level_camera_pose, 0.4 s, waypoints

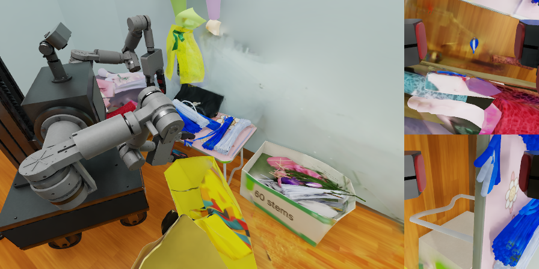R -84 813 874, 47 61 64, 34 -80 50, 106. L -293 693 1246, 2 100 -3, -37 -2 -93, 106. Camera 1138, 0 64 77, 100 0 0
R479703469547561564534420550106 L427673561502600497463498407106

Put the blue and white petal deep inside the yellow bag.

R480700471549555568531416545106 L426674562501600498463498407106
